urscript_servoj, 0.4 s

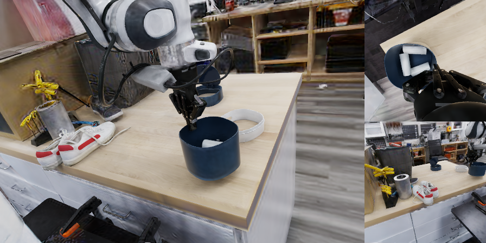R joints -11 4 -3 -145 0 147 10, 443 -104 117, -3 2 -100, 42 91 0, 2. Camera -24 -415 431, 72 52 -47, 48 -85 -21
servoj([-0.1881, 0.0641, -0.0481, -2.5309, 0.0058, 2.5685, 0.1801])
rq_move(248)

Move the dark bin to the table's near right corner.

servoj([-0.2049, 0.0975, -0.0635, -2.5604, 0.0051, 2.6604, 0.1494])
rq_move(254)
